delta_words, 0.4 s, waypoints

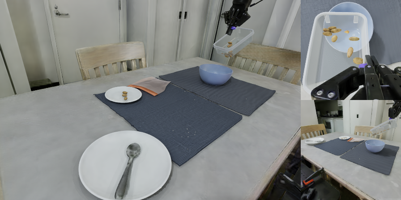R 365 94 872, -22 97 -10, -44 -1 90, 4. Camera 324, 3 47 88, 100 -5 0

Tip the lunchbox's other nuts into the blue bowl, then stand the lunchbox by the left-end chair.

R left 28 away 4 tipaway 9 ccw 1 tipright 20 close 4
